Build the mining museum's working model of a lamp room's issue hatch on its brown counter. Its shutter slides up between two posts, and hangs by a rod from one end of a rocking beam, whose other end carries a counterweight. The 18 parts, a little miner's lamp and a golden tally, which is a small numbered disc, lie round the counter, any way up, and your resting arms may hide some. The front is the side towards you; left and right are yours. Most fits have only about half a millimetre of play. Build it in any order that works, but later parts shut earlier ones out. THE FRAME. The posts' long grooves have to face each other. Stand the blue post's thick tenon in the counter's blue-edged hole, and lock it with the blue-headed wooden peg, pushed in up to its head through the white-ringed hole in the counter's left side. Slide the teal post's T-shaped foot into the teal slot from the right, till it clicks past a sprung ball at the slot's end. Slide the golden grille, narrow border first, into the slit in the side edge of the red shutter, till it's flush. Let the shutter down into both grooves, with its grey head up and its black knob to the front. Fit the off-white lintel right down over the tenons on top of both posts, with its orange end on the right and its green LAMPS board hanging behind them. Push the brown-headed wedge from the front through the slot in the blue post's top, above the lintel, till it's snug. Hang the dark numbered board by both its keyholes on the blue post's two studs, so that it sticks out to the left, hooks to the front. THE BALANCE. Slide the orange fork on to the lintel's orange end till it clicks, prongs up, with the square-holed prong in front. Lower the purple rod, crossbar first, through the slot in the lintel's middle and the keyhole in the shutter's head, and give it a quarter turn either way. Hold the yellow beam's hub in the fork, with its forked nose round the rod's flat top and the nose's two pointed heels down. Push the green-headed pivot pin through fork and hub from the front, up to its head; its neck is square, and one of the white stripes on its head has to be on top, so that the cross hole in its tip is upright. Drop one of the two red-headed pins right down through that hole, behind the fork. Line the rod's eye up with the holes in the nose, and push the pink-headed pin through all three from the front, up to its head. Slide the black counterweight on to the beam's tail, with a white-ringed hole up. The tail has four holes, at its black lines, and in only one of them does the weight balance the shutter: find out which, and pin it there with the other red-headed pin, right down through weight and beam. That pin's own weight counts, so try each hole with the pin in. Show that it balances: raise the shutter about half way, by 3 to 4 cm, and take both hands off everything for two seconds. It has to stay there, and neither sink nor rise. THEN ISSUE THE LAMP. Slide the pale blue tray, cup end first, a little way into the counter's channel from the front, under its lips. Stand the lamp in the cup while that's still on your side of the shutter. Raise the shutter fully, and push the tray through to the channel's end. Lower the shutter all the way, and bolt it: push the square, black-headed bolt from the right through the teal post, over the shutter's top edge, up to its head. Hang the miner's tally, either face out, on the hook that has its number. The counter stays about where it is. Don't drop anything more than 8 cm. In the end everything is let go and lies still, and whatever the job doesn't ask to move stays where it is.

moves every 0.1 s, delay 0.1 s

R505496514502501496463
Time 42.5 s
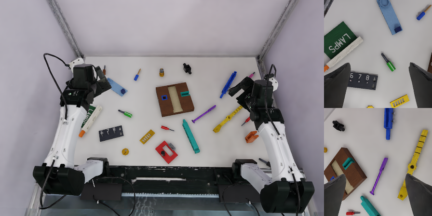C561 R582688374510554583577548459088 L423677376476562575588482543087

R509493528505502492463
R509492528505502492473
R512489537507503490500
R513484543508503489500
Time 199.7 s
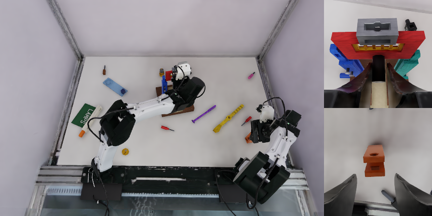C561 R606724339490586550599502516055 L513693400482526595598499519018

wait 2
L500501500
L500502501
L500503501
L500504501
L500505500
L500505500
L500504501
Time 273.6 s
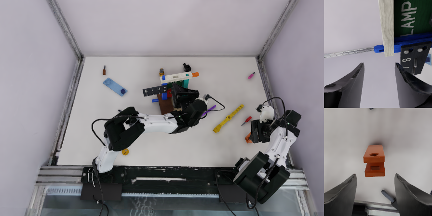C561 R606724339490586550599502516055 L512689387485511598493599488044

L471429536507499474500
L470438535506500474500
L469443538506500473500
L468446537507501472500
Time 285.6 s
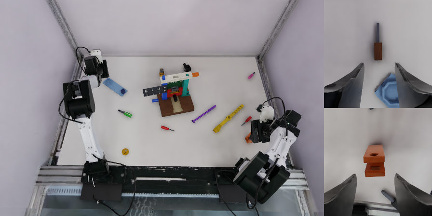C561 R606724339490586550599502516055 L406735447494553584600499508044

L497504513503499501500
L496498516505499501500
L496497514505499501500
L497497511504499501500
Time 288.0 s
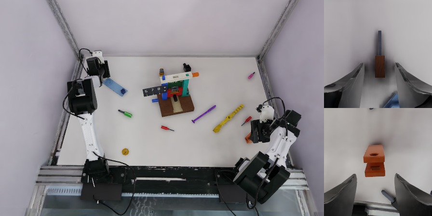C561 R606724339490586550599502516055 L405740453493551586600499508044

hold
L500501499500500500460
L500502499500500500460
L500502499500500500472
L500502499499500500488
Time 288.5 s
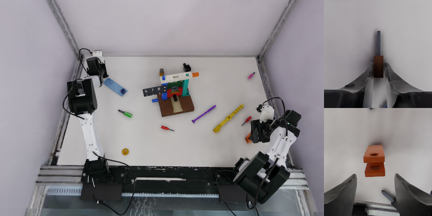C561 R606724339490586550599502516055 L405740453493551586600499508014

L500502499499500500488
L500502499499500500488
L500502499
L500502499
L500502499
L500502499
L500502499
L500502499
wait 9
R491494504496502505479 L497498495497497499490
R482489508491505510479 L493494490493493499490
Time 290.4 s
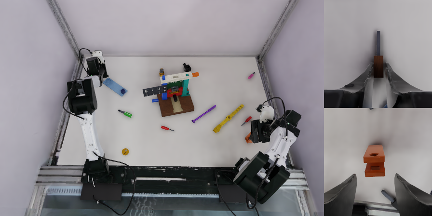C561 R606724339490586550599502516053 L405740453493551586600499508014

R472479518485507515484 L496478485492487499490
R467472525482510517500 L500463480492481500490
R467474525480515515500 L510455473493477501490
R469479522479519512500 L519447471495476502490
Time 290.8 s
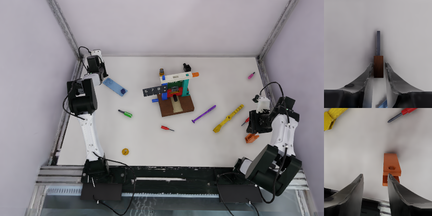C561 R597717348478590538597518514035 L404738449482559579598501522014

R477487512481519508500 L518449477499480503490
R484492510483519505500 L520452477501483502490
R488495510486518503500 L519458476501485502490
R489495513487517502500 L522459474501485502490
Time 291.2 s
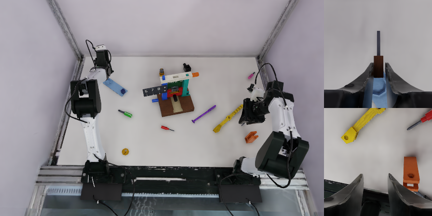C561 R590714354475593528596526500035 L412728445470560574594505534014

R492495511490514501500 L519464477502488502490
R492497512490514500500 L524463478503491501490
R493498513490515499500 L526463478504493501490
R491500516490516498500 L529463476503493501490
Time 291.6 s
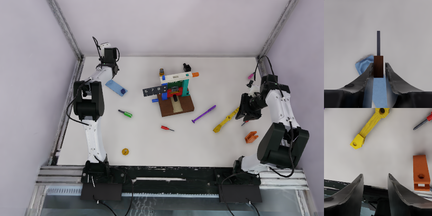C561 R587713358476594523595528486035 L420721441463560571591507541014

R493500513492513498500 L524466479503494501490
R494501512492515497500 L527466479504496500490
R495501514492516496500 L527465479504496500490
R494503517492517496500 L530462477505496500490
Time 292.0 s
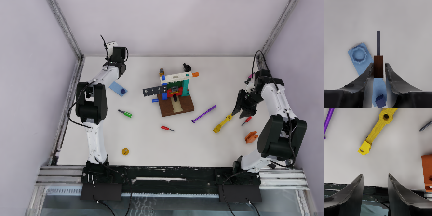C561 R584714363479596518593526473035 L430715437461559571590508543014

R494503513493514497500 L524466480505496500490
R496504512493515496500 L526465479506497500490
R496504514494516495500 L526465478506498499490
R494505518494517495500 L528463475505498499490
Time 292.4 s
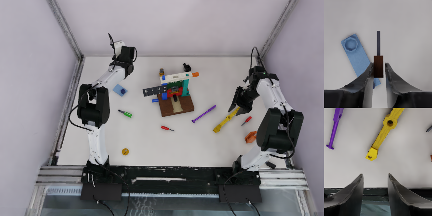C561 R581716369482597514588522459035 L441709432462558572590507543014

R495505514495514495500 L523467478505498499490
R496507514495515495500 L524468476505498499490
R497507516495516494500 L524468476505499499490
R495508520495518494500 L527465473506499499490
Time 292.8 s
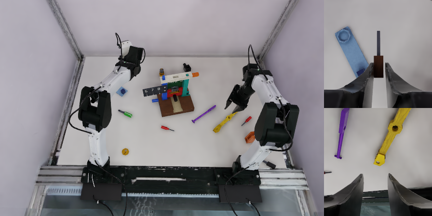C561 R578718372486598511584518449035 L450705428464557573591506541014

R497507516496515494500 L522467477506499499490
R496508514496516494500 L523465476506499499490
R496508515497516493500 L522466474506499498490
R494510520497518493500 L524465471506499498490
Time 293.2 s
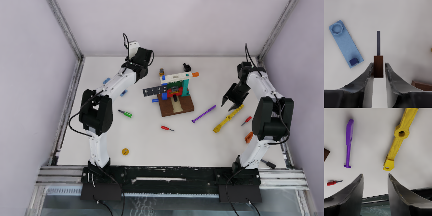C561 R576721377490599508577513438035 L460700422466556576592505538014

R496509516498514493500 L519466476506499498490
R496510516498515493500 L519463474507499498490
R495510517498515493500 L519463473507499498490
R493512522499516492500 L522462469507500497490
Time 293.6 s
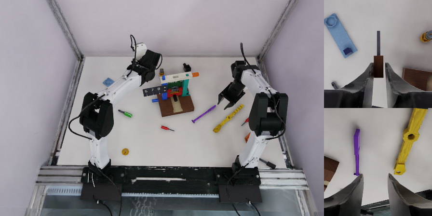C561 R573724381494600506569508428035 L468696415469556577594504535014

R495510517499513493500 L517464474507500497490
R496511513499511493500 L517464472507500497490
R497509513499509494500 L515465471507499497490
R495510515499508493500 L518465466507499497490
